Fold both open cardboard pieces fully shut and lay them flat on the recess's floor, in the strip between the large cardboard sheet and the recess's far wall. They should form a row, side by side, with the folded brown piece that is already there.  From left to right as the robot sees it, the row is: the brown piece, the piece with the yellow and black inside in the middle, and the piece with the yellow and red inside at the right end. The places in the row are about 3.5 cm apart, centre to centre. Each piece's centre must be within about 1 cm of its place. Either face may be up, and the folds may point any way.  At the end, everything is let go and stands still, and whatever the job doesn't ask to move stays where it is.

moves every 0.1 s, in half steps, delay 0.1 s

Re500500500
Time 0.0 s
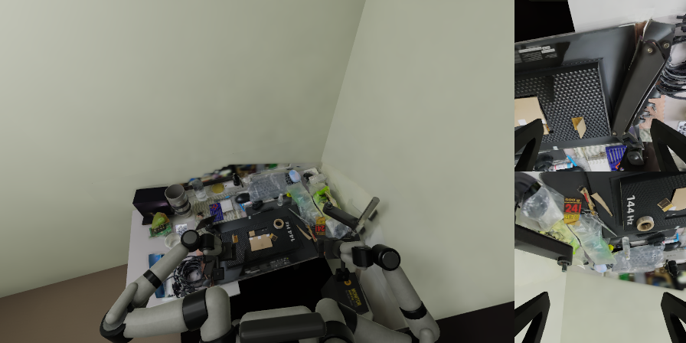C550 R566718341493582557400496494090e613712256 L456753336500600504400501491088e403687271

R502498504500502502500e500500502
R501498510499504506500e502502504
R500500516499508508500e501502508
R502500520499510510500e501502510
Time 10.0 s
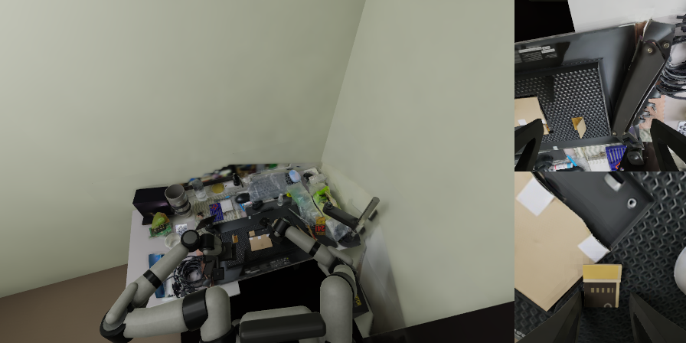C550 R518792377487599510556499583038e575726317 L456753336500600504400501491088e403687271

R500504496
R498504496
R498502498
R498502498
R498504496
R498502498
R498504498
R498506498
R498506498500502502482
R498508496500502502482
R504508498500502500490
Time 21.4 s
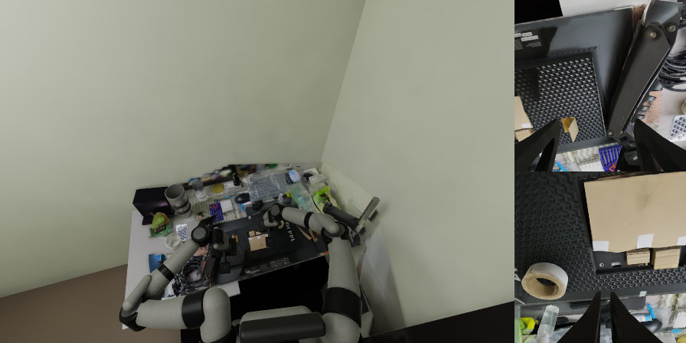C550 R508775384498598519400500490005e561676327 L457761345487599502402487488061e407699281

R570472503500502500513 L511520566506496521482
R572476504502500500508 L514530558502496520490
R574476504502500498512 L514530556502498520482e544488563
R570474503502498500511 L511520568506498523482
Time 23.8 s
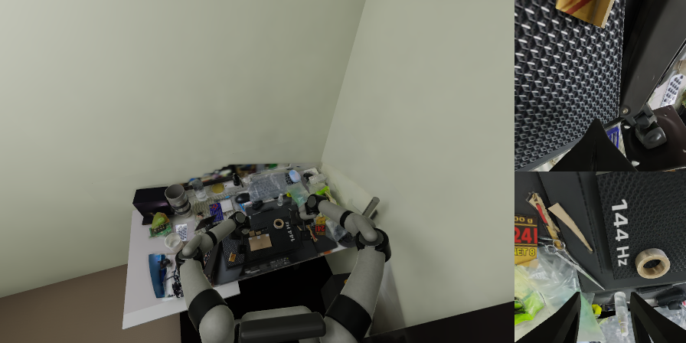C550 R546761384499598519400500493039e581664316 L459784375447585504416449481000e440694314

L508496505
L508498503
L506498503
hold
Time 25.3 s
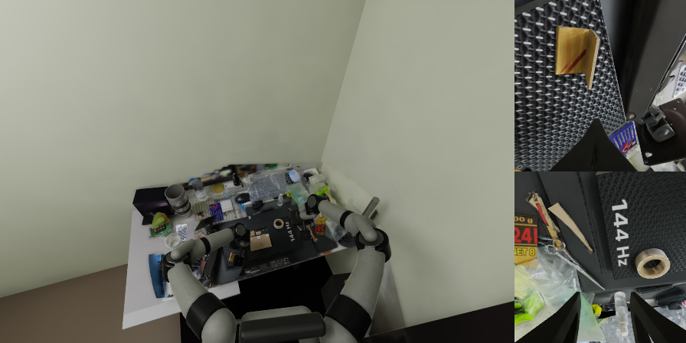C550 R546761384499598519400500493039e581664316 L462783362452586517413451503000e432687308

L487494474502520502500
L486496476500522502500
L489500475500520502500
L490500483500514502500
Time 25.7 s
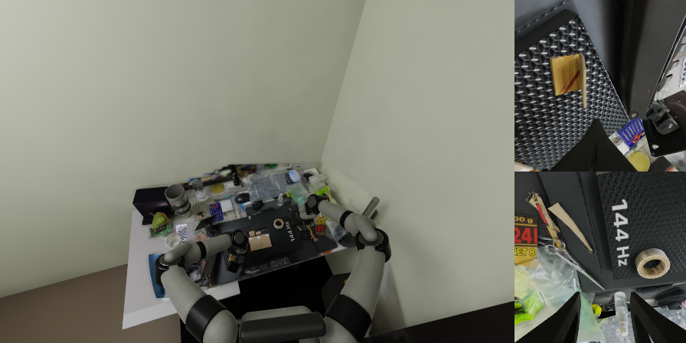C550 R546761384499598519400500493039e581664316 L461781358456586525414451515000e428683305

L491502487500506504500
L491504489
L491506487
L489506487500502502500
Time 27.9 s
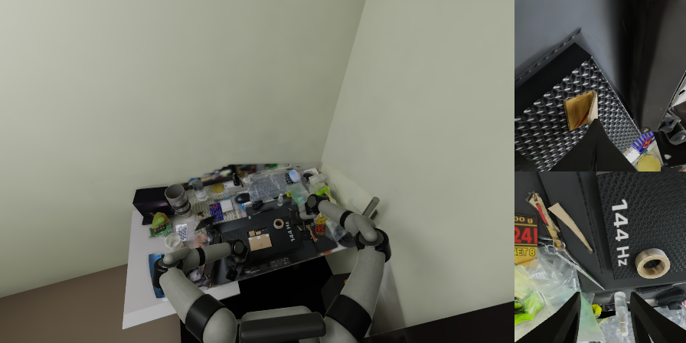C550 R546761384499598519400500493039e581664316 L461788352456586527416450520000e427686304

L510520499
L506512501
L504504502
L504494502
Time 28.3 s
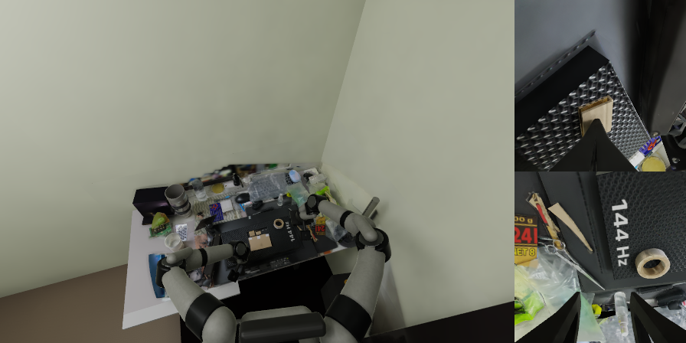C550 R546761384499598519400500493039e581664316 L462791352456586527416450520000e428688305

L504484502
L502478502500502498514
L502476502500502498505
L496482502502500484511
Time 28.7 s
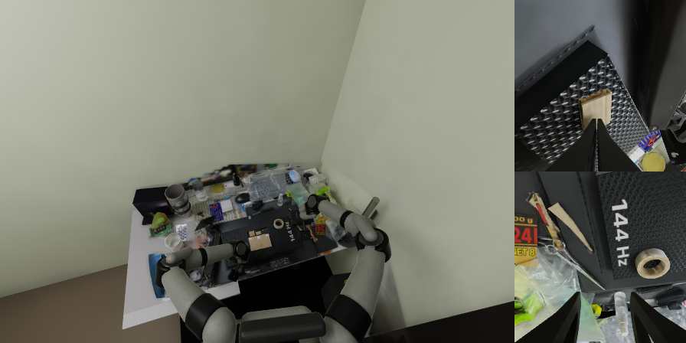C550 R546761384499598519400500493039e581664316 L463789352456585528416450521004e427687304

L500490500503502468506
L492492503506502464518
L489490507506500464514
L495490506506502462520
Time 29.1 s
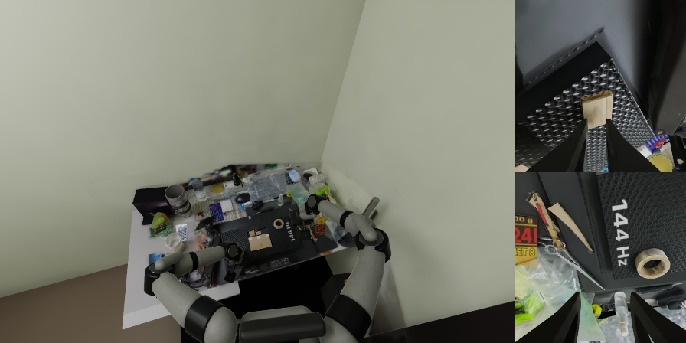C550 R546761384499598519400500493039e581664316 L463788351475592530408468522018e422683298

L495492506506502462515
L494496501504502462521
L496498500504502462514e472506461
L496502502502500478509e482510476
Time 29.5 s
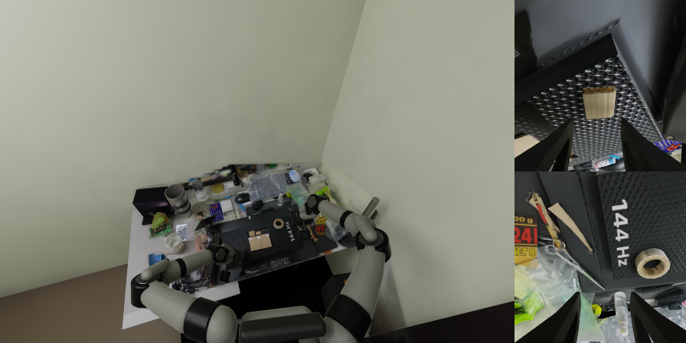C550 R546761384499598519400500493039e581664316 L463786351502594533403494524042e416681290

L496510500501498494500
L502512498
L504510500
L504510502
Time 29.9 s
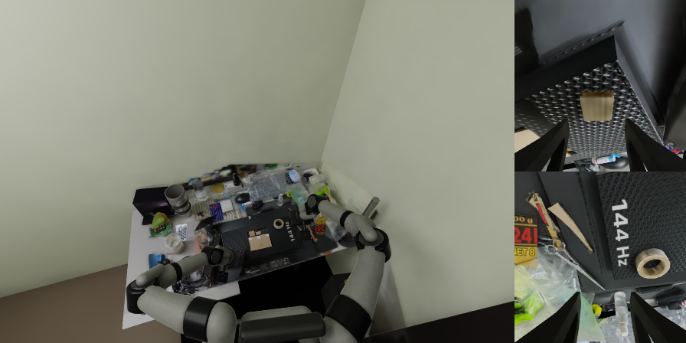C550 R546761384499598519400500493039e581664316 L462788351508594534403499523046e414683288

L502510502
L504504502
L504502502
L504500502
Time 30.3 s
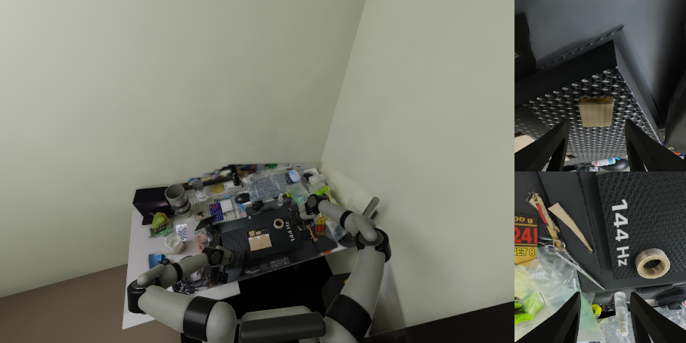C550 R546761384499598519400500493039e581664316 L462789351507594534403499523046e414683288

L504500502
L504500502
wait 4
L500506502
L500510504
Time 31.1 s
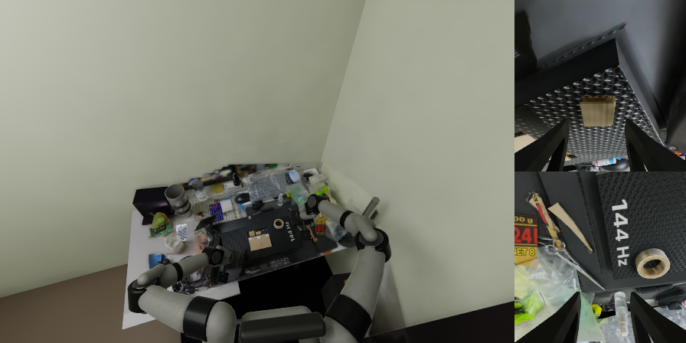C550 R546761384499598519400500493039e581664316 L462789352507594534403499523046e414684288

L502512502
L504510500
L502510502
L502510502
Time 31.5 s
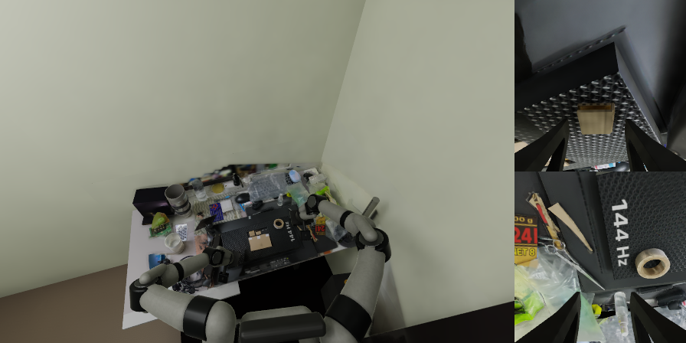C550 R546761384499598519400500493039e581664316 L462791352507594534403499523046e415685289

L502506502
L504502500
hold
hold
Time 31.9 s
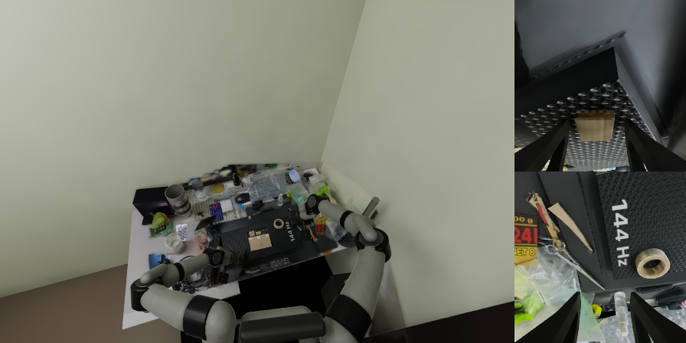C550 R546761384499598519400500493039e581664316 L462793352507594534403499523046e415686289

hold
L502500502500500498475
L502500502500500498475
L500500502500500500485
hold
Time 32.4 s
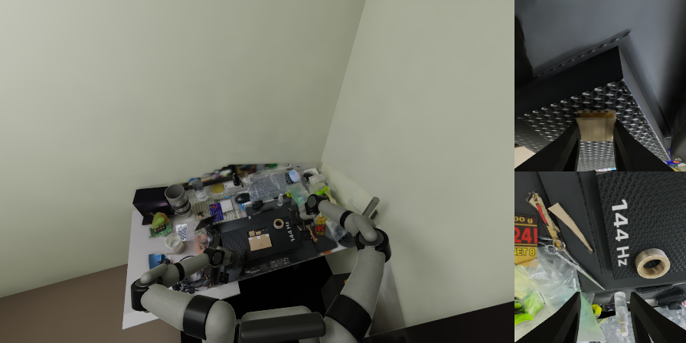C550 R546761384499598519400500493039e581664316 L462793352508594534403500523026e415686290

hold
hold
L500474500500500500506
L502448502
L518444520502494500500
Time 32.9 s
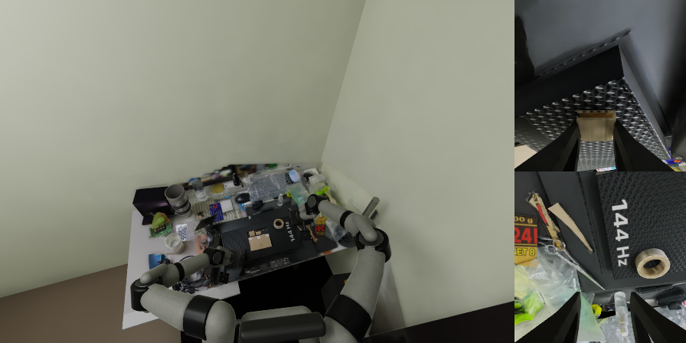C550 R546761384499598519400500493039e581664316 L463791352509594534403500524026e415685290

L528456539504488500500
L550478541502484498500
L562492543502482498500
L549498535502484500500
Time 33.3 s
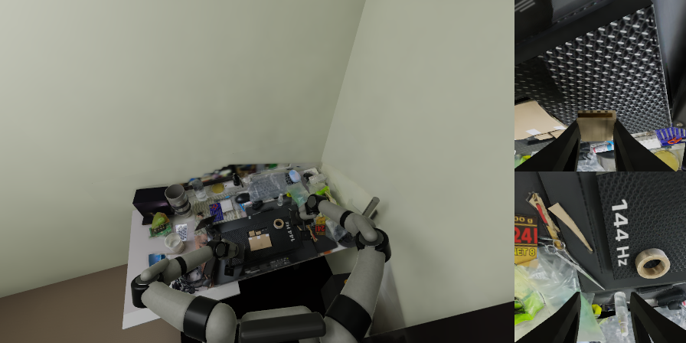C550 R546761384499598519400500493039e581664316 L469783359505593537401499515026e417684292

L549502531502486500500
L552504540502484498500
L556500542502484496500
L558500540500484498500
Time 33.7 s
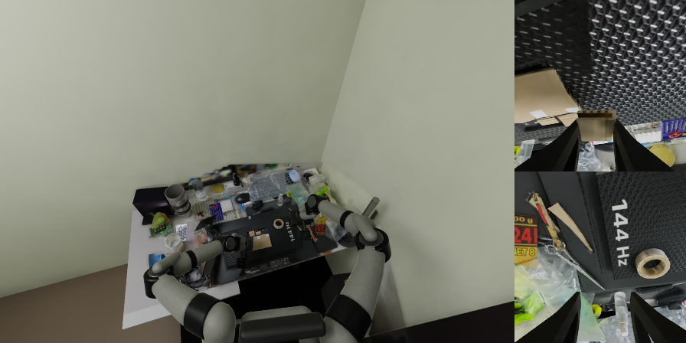C550 R546761384499598519400500493039e581664316 L478783368500592540400499503026e421689299

L558502540500482500500
L558500540502484498500e535542532
L563500537502486498500e537542530
L556506538500484498500
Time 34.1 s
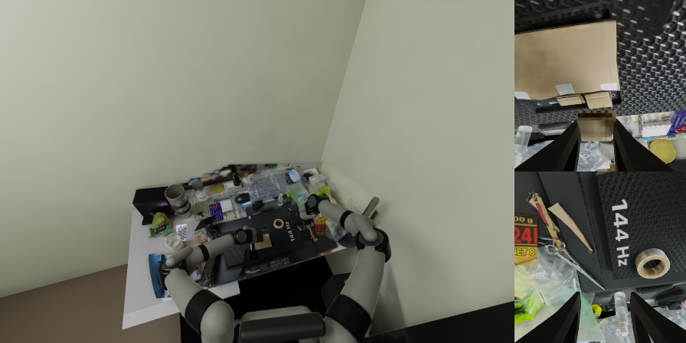C550 R546761384499598519400500493039e581664316 L489782377495591542400499491026e429696306

L555504536500484498500
L555498534502484498500
L547500529502484498500
L536502520500486498500
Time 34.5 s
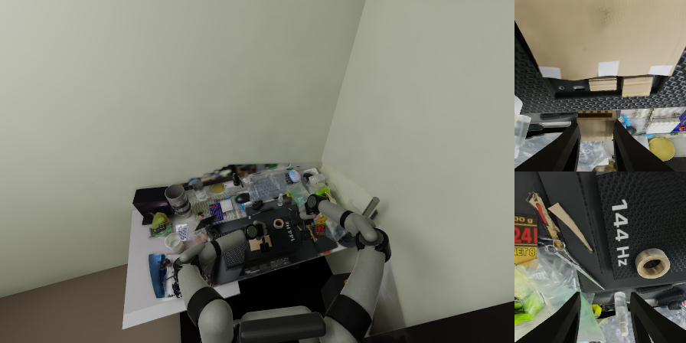C550 R546761384499598519400500493039e581664316 L498783386490590543402499480026e437702312

L525510513500494500500
L519516510
L517516508
L514508505
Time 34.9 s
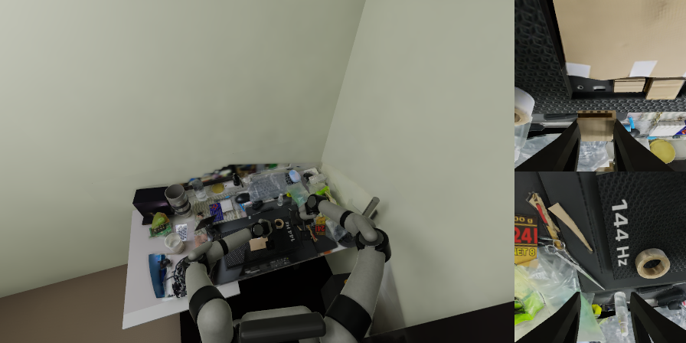C550 R546761384499598519400500493039e581664316 L502785389488590542403499475026e443706314

L508506503
L504510500
L502514498
L504512496
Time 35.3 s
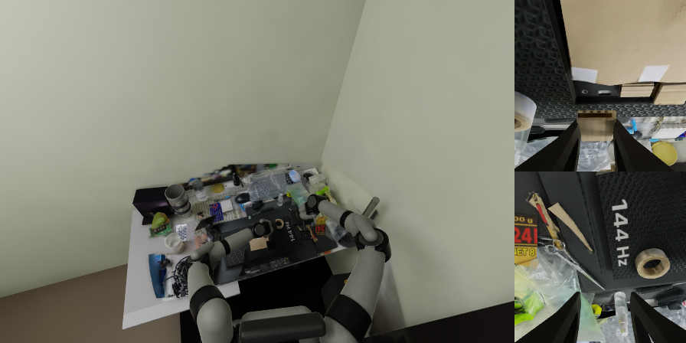C550 R546761384499598519400500493039e581664316 L503787389488590542403499474026e444707315

L504510496
L504510498
L502510498
L504506496
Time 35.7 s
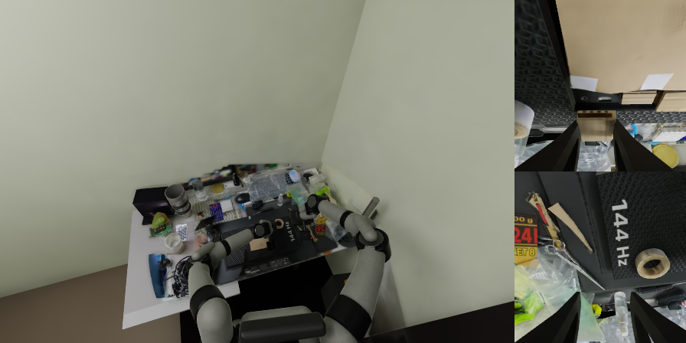C550 R546761384499598519400500493039e581664316 L503789390488590542403499474026e445708315

L504502498
L504502498
hold
L504500498
L504500498
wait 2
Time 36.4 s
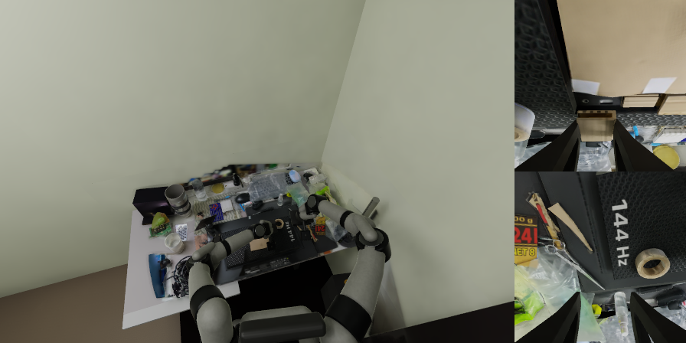C550 R546761384499598519400500493039e581664316 L503789389488590542403499475026e445708315

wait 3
L500510496498500498500
L501516494
L499518492
L499512490
L501508492
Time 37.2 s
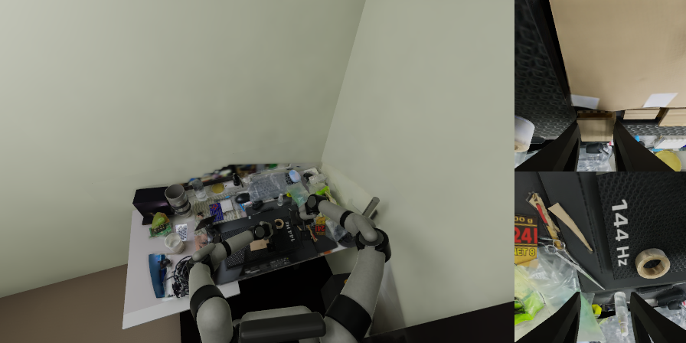C550 R546761384499598519400500493039e581664316 L503791388489590541403500475026e445709314

L499504494
L498506496492498499500
L498510496486498497500
L496510502486496497500
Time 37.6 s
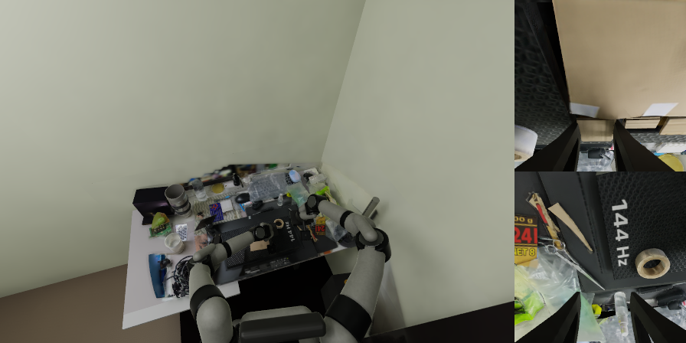C550 R546761384499598519400500493039e581664316 L504793387490592539403499476026e446710314

L500506504490498497500
L502504500494500497500
hold
hold
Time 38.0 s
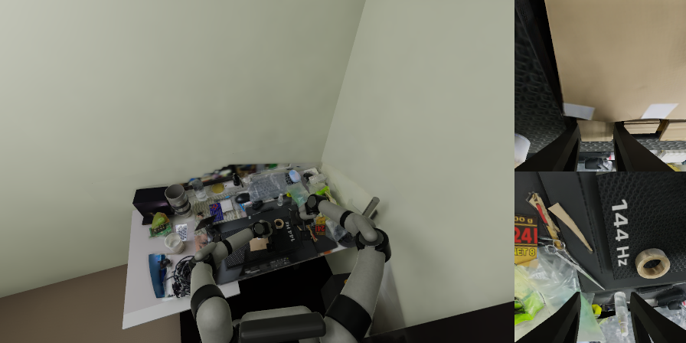C550 R546761384499598519400500493039e581664316 L503794387490593534403499476026e447710315

hold
L500502498498498498514
L500500500498498500506
hold
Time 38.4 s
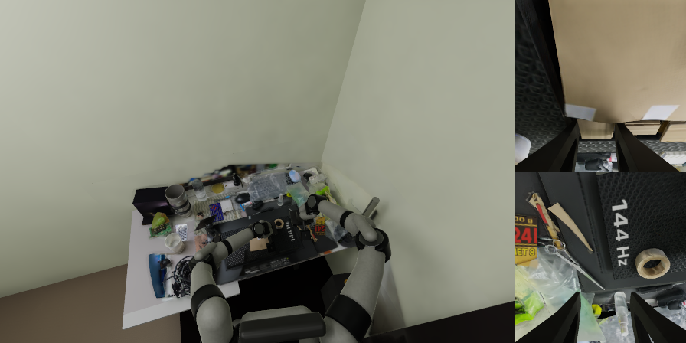C550 R546761384499598519400500493039e581664316 L504794387491594534403499475031e447710315

hold
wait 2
L500490500
L500482500
L498466500502500500504
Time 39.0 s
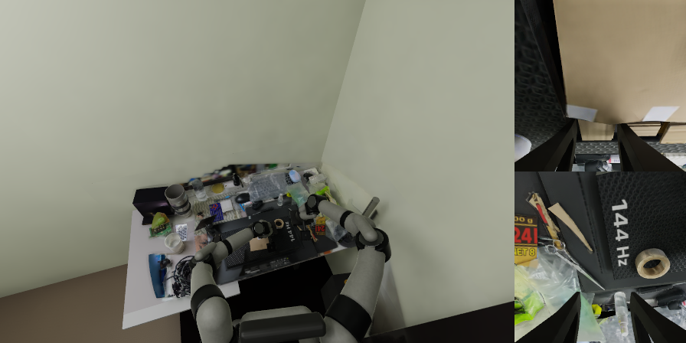C550 R546761384499598519400500493039e581664316 L504794387491594533403499475033e447709315

L500448502
L487432489492500499512
L473426473482496496511
L465434470482498498512
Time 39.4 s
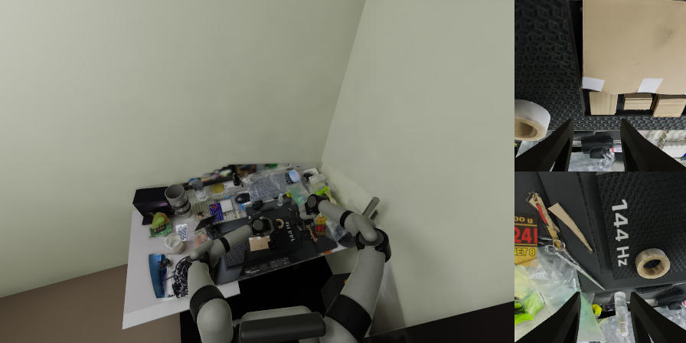C550 R546761384499598519400500493039e581664316 L505783384494596528403501476041e443705315

L467452470486498499507
L478478482492498501505
L486496495
L492500501
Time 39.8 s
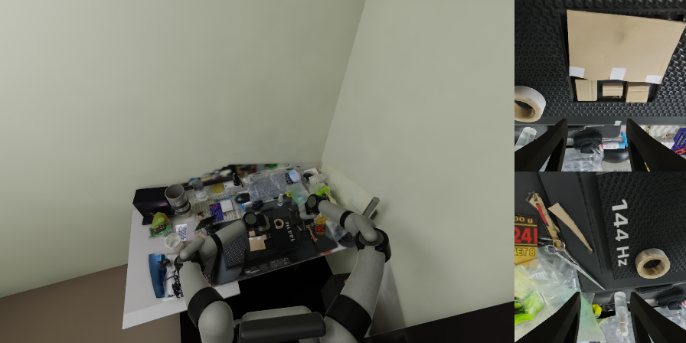C550 R546761384499598519400500493039e581664316 L501775379496598520403501475048e438699314

L494502499
L494502499
L494502499
L496500500
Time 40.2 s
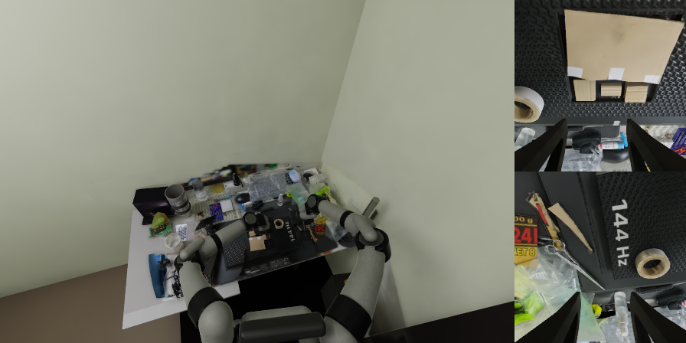C550 R546761384499598519400500493039e581664316 L501775379495598520403500475048e438699314

hold
hold
hold
hold
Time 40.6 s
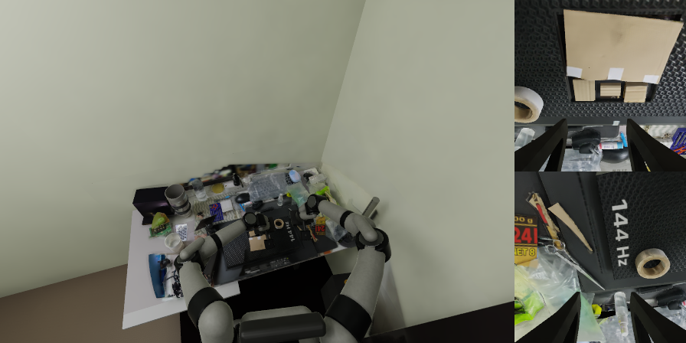C550 R546761384499598519400500493039e581664316 L501775379495598520403500475048e438699314

hold
hold
hold
hold
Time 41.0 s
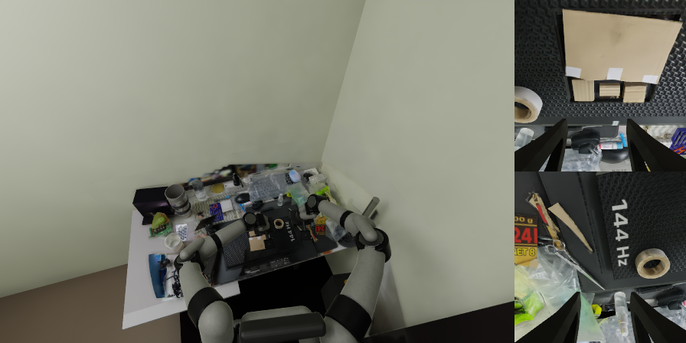C550 R546761384499598519400500493039e581664316 L501775379495598520403500474048e438699313

done
